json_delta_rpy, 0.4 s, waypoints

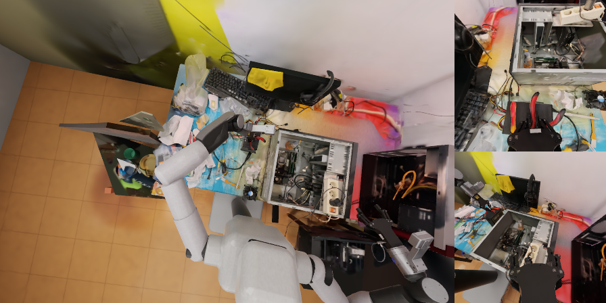R 255 -431 413, 76 30 -58, 36 -93 -1, 70. L 509 52 193, 3 -50 -87, -100 -5 0, 15. Camera 308 174 1111, 10 2 -100, 20 -98 0

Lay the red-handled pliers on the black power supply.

{"left": {"position": {"x": -1.1, "y": -0.6, "z": -17.3}, "rotation": {"roll": -0.1, "pitch": 0.2, "yaw": -0.1}, "grip": 0.00}}
